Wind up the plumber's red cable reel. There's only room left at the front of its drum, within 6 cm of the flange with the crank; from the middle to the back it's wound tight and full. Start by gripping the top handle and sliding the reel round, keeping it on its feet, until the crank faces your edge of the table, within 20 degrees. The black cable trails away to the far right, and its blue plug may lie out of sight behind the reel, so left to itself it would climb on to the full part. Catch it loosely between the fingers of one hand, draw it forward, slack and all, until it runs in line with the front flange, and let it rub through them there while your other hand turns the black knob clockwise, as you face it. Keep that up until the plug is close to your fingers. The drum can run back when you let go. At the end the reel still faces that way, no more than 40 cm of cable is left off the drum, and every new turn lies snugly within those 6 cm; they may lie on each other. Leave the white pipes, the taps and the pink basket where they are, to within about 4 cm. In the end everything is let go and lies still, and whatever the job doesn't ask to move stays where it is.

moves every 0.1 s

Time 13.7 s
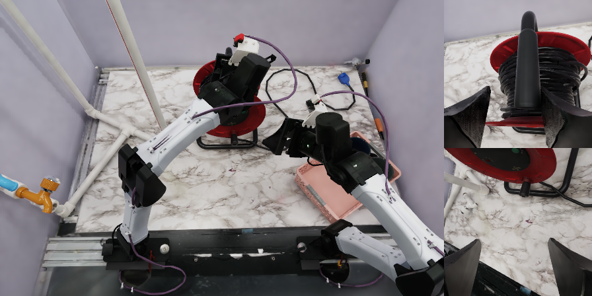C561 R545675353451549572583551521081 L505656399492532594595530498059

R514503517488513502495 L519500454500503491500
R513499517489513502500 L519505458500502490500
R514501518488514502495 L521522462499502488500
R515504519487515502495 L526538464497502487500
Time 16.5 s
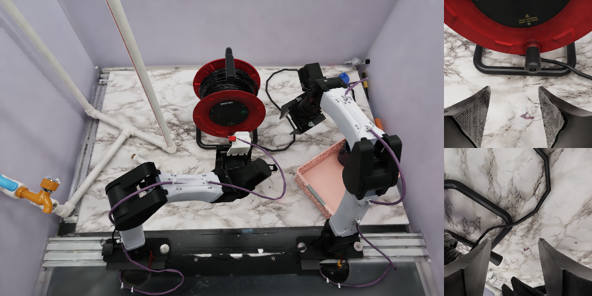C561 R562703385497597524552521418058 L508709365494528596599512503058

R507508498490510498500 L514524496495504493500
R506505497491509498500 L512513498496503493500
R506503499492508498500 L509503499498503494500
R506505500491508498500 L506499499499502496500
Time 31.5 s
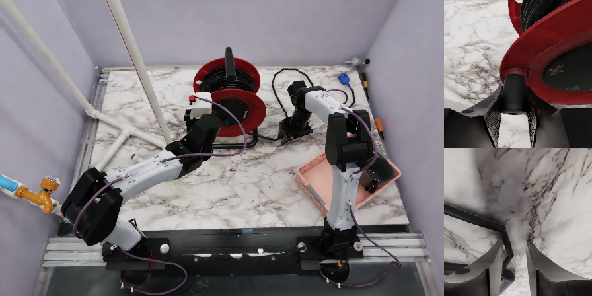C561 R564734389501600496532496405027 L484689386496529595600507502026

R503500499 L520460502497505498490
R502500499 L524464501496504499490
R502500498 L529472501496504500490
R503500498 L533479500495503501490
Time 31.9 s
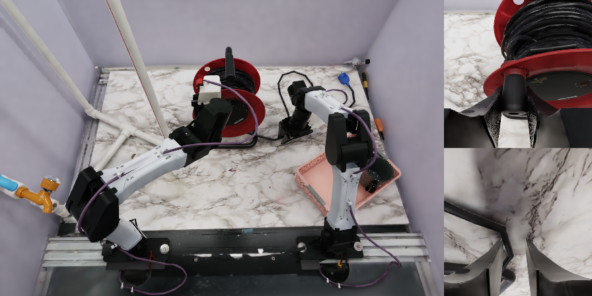C561 R564734389500600497532497405027 L492675388499528596600504500026

R503500498 L534484500495502502490
R503500497 L538490500495502502490
R503500497 L541494500496502501490
R503500496 L542498499497502499490
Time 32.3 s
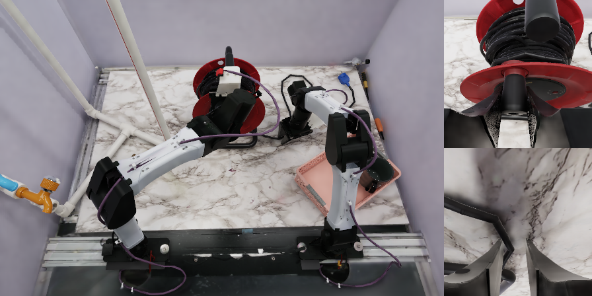C561 R564734389500600497532497405027 L504670389498530596600507500026

R504500496 L544505499497501499490
R503500496 L544511499497501498490
R503500496 L544515499497501498490
R503500495 L541523498497501498490
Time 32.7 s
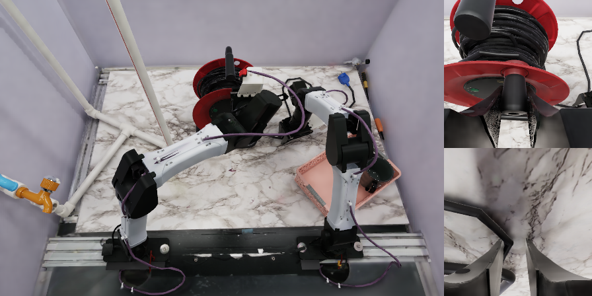C561 R564734389501600497532497405027 L518672389498530595600508500026

R503500495 L539529498497501497490
R503500496 L538533498497502497490
R501500497 L532540498497502497490
R500500497 L529545497497502497490
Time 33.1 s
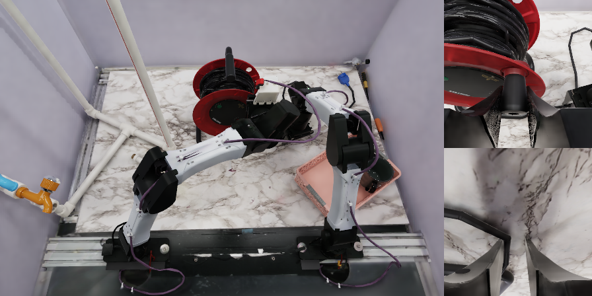C561 R565734388502600497532497405027 L528680389497529596600508500026

R500500497 L526547496497502497490
R500500497 L519554496497502497490
R501500498 L513561496497502498490
L508564495497502498490
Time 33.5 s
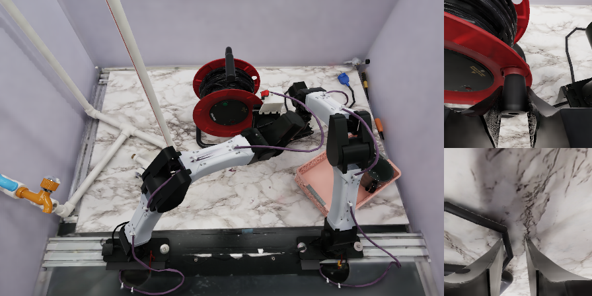C561 R565734388502600497532497405027 L533690388498528596600505500026

L498565493496503500490
L489566493495503502490
L483565492495503503490
L473561492494503505490
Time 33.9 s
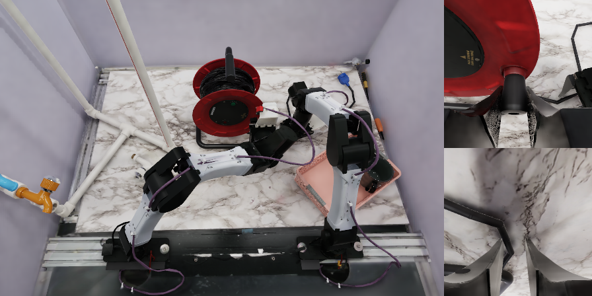C561 R565734388502600497532497405027 L532704387499527596600501500026

L465555493494502505490
L461549493494503505490
L457535494495503502490
L456524495496504500490
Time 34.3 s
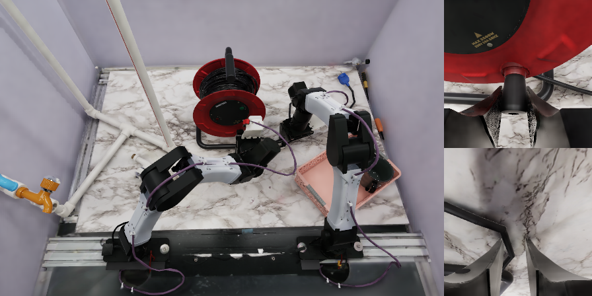C561 R565734388502600497532497405027 L520718385496529596600508502026

L457517495497504498490
L457508496497505498490
L455502496497505498490
L454497496497505499490
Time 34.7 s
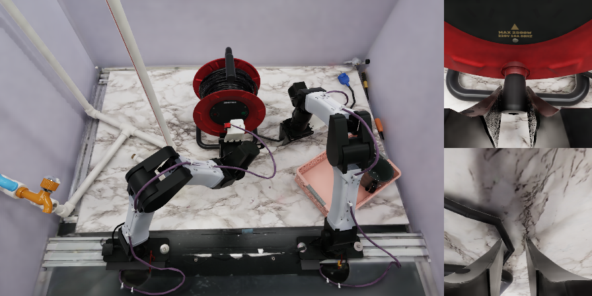C561 R565734388502600497532496405027 L506721384496529595600506502026

L455489497497505499490
L458482498497505499490
L461478498497505499490
L466471499498505499490
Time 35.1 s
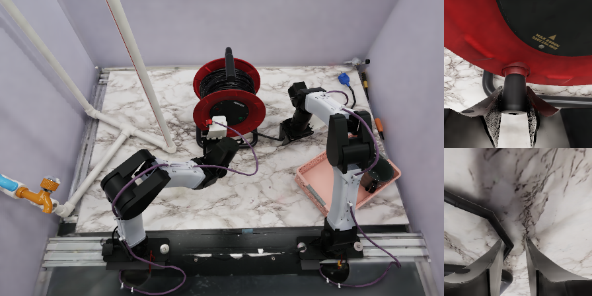C561 R565734388502600497532496405027 L493716383496530595600507502026

L470466500498505499490
L474464500498505498490
L481460501498505497490
L487457501498505497490
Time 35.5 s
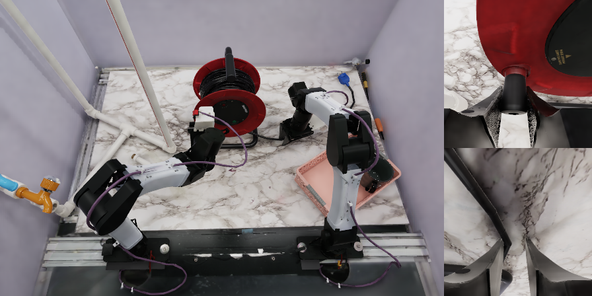C561 R565734388502600497532496405027 L484704384496530595600506503026

L492458501497505498490
L501457502496505500490
L507457502496505499490
L511458503496505499490
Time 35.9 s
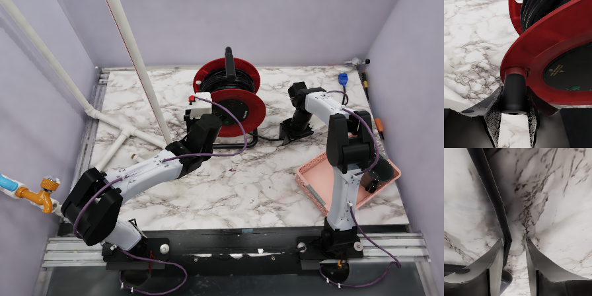C561 R565734388502600497532496405027 L484689386496529595600507503026

L519462502497505498490
L526466501497505498490
L528471501496504500490
L532480501495503502490
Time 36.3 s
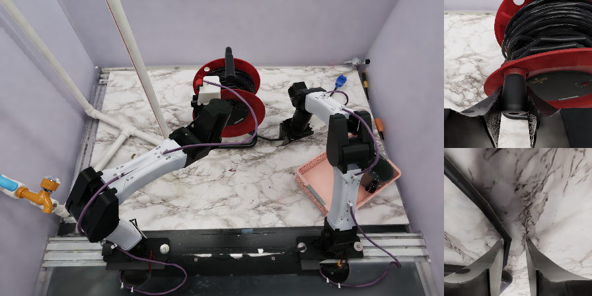C561 R565734388502600497532496405027 L492676388498528596600504500026

L535485500495503502490
L537488500495503501490
L541494499496502500490
L543499499496502500490
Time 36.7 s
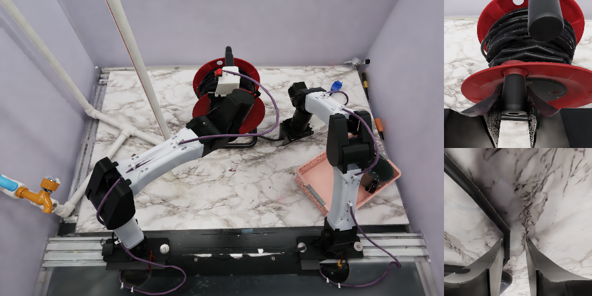C561 R565734388502600497532496405027 L504670389498529596600506500026

L544503499496502499490
L544511498496502499490
L543517498497502499490
L543521498497502498490
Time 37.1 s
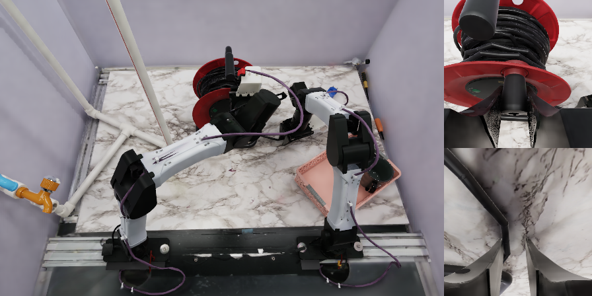C561 R565734388502600497532496405027 L517671390498529596600508500026

L541529497497502498490
L538535497497502497490
L535538497497502497490
L530544497497502497490
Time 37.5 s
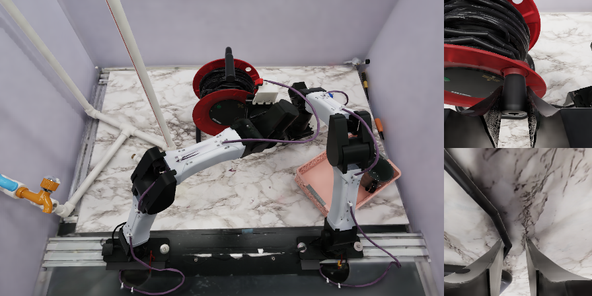C561 R565734387502600497532496405027 L527679389497529596600509500026

L526549497497502497490
L522553497497502497490
L514557496497502497490
L507561495497502497490
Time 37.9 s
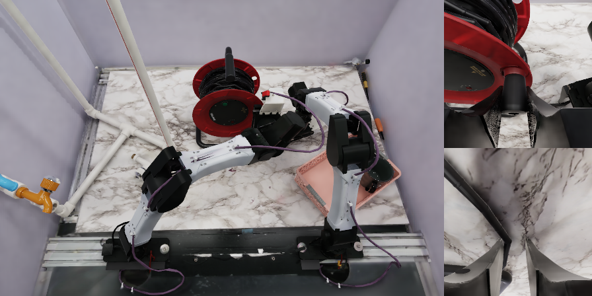C561 R565734387502600496532496405027 L533690388498528596600507500026

L502563495496502498490
L491563494496503500490
L483564493495503502490
L477561493495503503490
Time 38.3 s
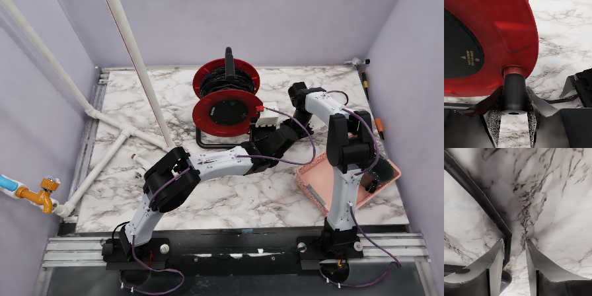C561 R565734387502600496532496405027 L532704386499527596600502500026

L479547494494503504490
L479533496495503503490
L480524497496503502490
L480521497496503500490
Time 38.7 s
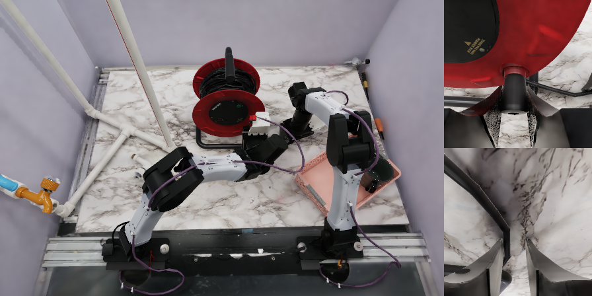C561 R565734387502600496532496405027 L526714385498528596600506501026

L481519497496503500490
L483515497496503499490
L486512497496503499490
L486511497496503499490
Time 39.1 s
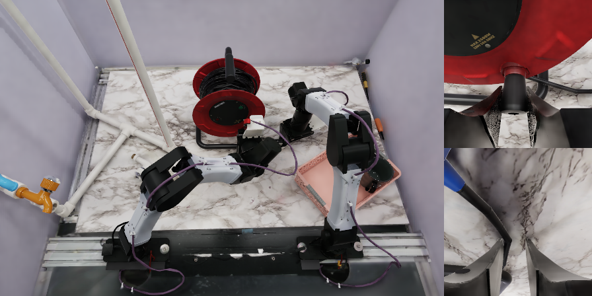C561 R565734387502600496532496405027 L523717385497528596600506501026

L486511497495504500490
L485512497495504500490
L485512497495504501490
L488510497495504501490
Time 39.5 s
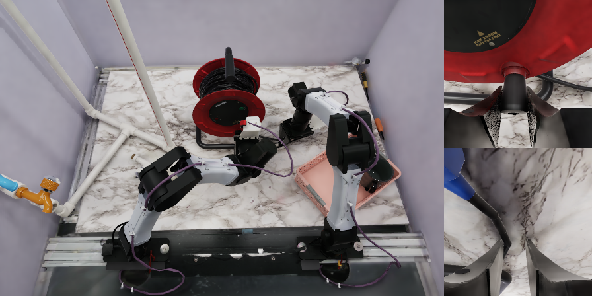C561 R565734387502600496532496405027 L520718385498528596600505501026

L490509497495504501490
L492507498495504501490
L492507498495504501490
L492507498495504501490
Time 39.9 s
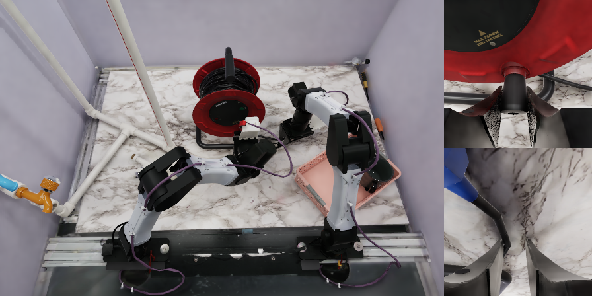C561 R565734387502600496532496405027 L520718385498528596600505501026

L493507498495504501490
L494507498495504501490
L498504498496503501490
L501503498497503500490
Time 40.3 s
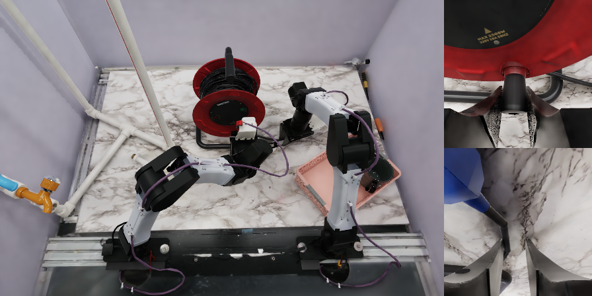C561 R565734387502600496532496405027 L517720384498530595600506500026

L503502499498503500490
L504501499
L504501499
L503500499
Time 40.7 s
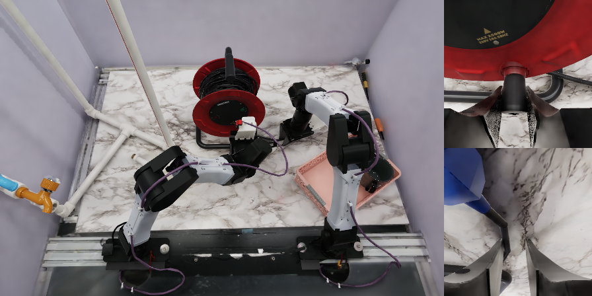C561 R565734387502600496532496405027 L517720384499531595600506499026

L503500499
L503500499
L503501499
L502500499
L502500499
L495503499
L489505498
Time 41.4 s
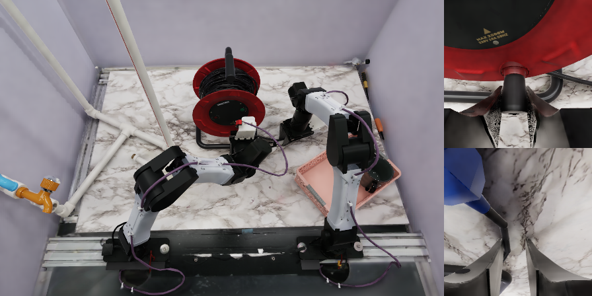C561 R565734387502600496532496405027 L517720384499531595600505499026

L484506498
L487505498
L490503498
L492502498
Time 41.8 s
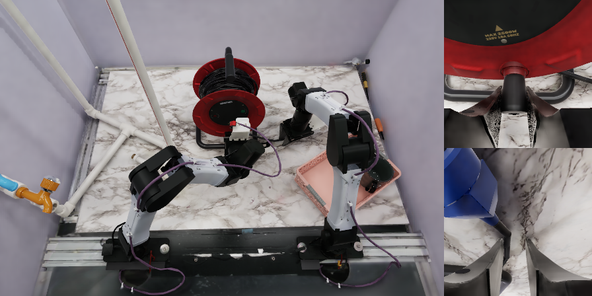C561 R565734387502600496532496405027 L513721384500532595600505499026

L491502498
L490502498
L491501498
L491501498
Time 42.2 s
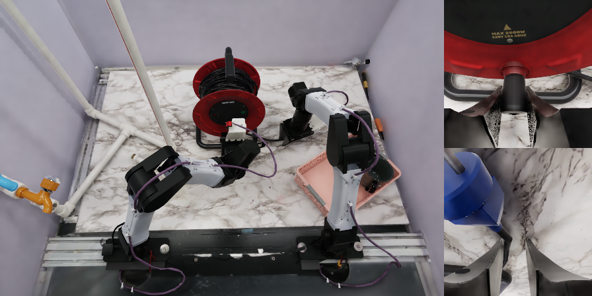C561 R565734387502600496532496405027 L510721384500532595600505499026

L493501498
L496501498
L498501499
hold
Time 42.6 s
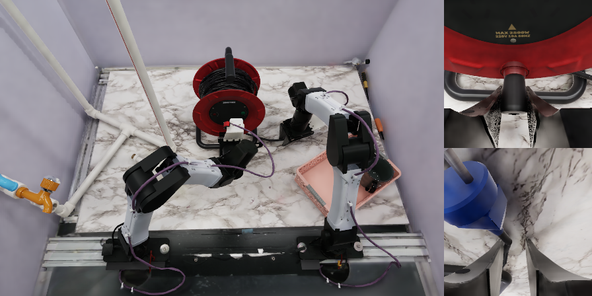C561 R565734387502600496532496405027 L508721384500532595600505499026

hold
hold
hold
hold
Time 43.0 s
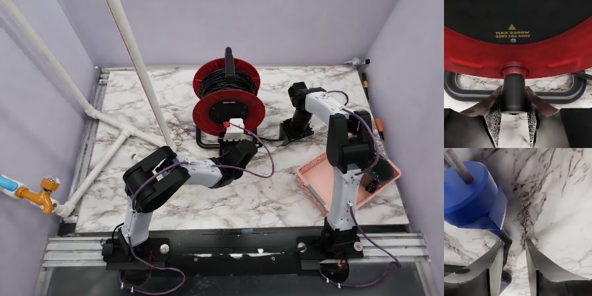C561 R565734387502600496532496405027 L508721384500531595600505498026

hold
L500501499499500501534
L500501499499500501534
L500501499499499500532
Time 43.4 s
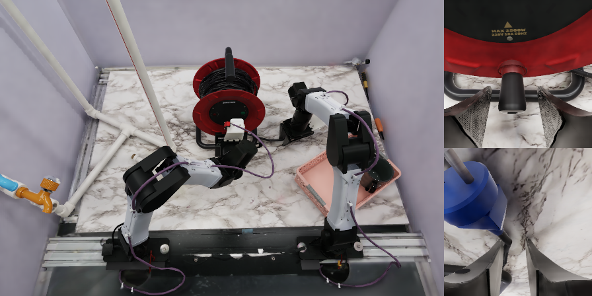C561 R565734387502600496532496405027 L509722384502532595600505496058

L498500499
L498499500
L499498500
L499497501
